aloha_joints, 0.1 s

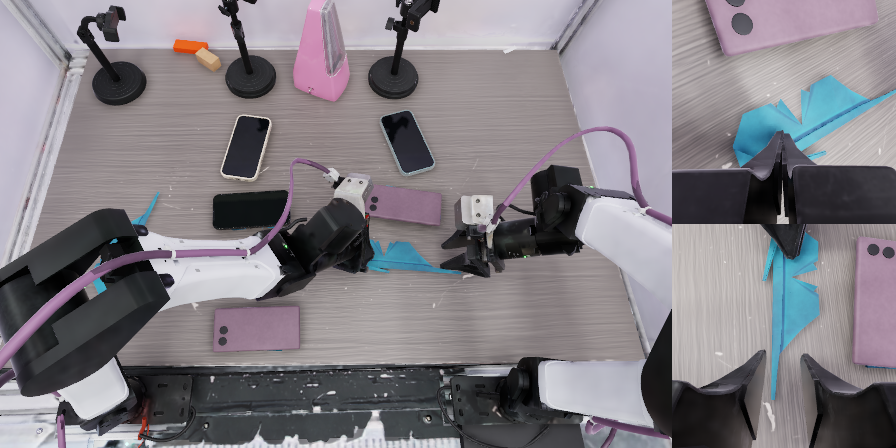R joints -8 87 42 -48 -57 -94, 225 -211 66, 6 83 -55, 100 -7 0, 31. L joints -56 110 53 16 -4 -40, 247 -81 22, 47 -58 -67, -37 -82 44, 0. Camera 15 -13 709, 38 -1 -92, 0 -100 1
[-0.986, 1.925, 0.924, 0.274, -0.074, -0.691, 0.00, -0.138, 1.512, 0.725, -0.837, -0.990, -1.640, 0.36]

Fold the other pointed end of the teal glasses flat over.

[-0.985, 1.931, 0.919, 0.257, -0.077, -0.687, 0.00, -0.159, 1.514, 0.721, -0.880, -1.047, -1.692, 0.38]
